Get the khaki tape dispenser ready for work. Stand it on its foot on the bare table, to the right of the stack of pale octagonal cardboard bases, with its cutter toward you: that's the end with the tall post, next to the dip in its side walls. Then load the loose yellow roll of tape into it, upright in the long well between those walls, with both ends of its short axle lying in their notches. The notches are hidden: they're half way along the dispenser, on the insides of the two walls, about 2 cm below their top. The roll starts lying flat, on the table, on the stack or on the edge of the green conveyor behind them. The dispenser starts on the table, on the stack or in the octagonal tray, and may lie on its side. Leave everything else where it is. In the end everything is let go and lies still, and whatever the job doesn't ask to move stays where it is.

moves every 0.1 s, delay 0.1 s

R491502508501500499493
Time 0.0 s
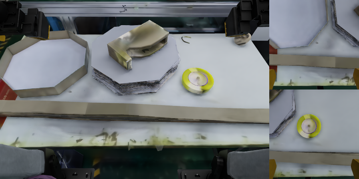C553 R571561342502587549600498499093 L433564341500590544600499502094

R482505516503500499493
R471510520502497499485
R467512521501495499488
R466512521501494499493
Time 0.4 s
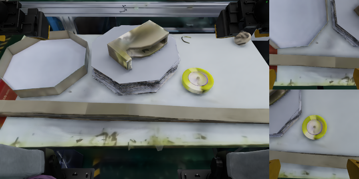C553 R564564344499588548600498505079 L433564341500590544600499502094

R475509518501496499500
R474510517501496499489
R472511517501495499489
R464514518500493499494
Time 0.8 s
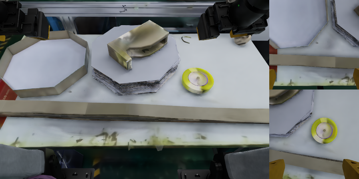C553 R553567348495588547599498515068 L433564341500590544600499502094

R473511516500495499500
R473511516500495499492
R471512516500495499492
R463514517500492498495
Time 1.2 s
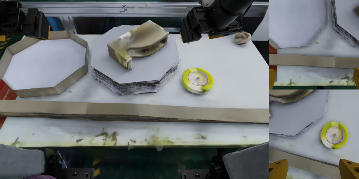C553 R542572352491590544597498525057 L433564341500590544600499502094

R472511514500494499500
R473511515500495499495
R471510515500494499495
R461512517500491499500
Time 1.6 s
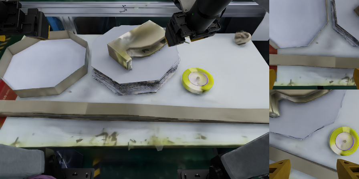C553 R532578355488591539594498534053 L433564341500590544600499502094

R470507515501494499500
R470503516502494500500
R468501517502493500500
R460504519502491500500
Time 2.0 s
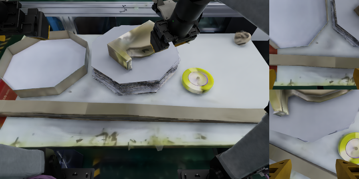C553 R522583358486593534590498543052 L433564341500590544600499502093

R456510518500489499500
R456512517499489499500
R459509516499489499500
R470504512501491500500
